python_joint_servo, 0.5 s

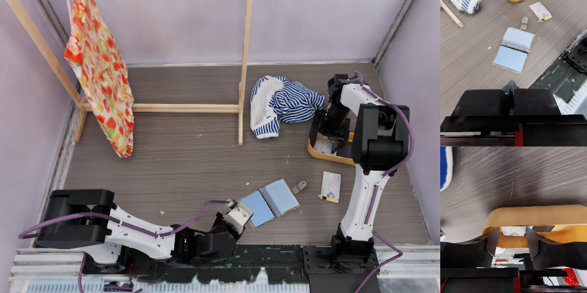R joints -4 122 87 -55 0 15, 362 -315 19, 0 1 -100, -31 -95 -1, 64. L joints -92 87 28 21 -41 -27, 89 -30 58, 63 -61 -48, -70 -72 0, 0. Camera -172 0 960, 50 2 -87, 0 -100 -3
right.servo_j([-0.065, 2.128, 1.524, -0.960, -0.001, 0.254])
right.gripper.move(0.064)
left.servo_j([-1.601, 1.518, 0.485, 0.366, -0.715, -0.468])
left.gripper.move(0.000)

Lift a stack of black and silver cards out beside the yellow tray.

right.servo_j([-0.066, 2.122, 1.534, -0.976, 0.006, 0.253])
right.gripper.move(0.050)
